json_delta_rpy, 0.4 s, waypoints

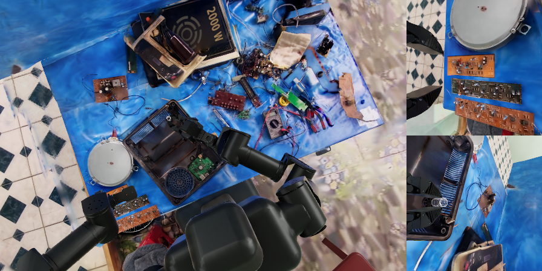R 463 -22 55, 74 46 -50, 52 -85 -1, 17. L 290 375 111, 3 27 -96, -99 13 1, 59. Camera 245 -57 1401, 7 -4 -100, -49 -87 0

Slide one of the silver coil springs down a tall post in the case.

{"right": {"position": {"x": 0.0, "y": 0.0, "z": -8.0}, "rotation": {"roll": -0.4, "pitch": -0.2, "yaw": 0.0}, "grip": 0.12}, "left": {"position": {"x": -0.2, "y": -0.2, "z": -0.5}, "rotation": {"roll": -0.1, "pitch": 0.0, "yaw": 0.1}, "grip": 0.61}}
